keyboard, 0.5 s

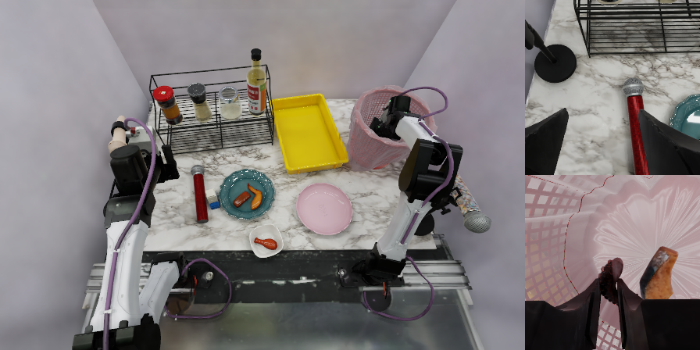R 407 801 599, -9 87 48, 88 30 -37, 19. L -303 623 394, -12 44 89, 99 0 14, 72. Camera 852, 0 87 49, 100 0 0

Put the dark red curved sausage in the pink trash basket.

R> d1 x19
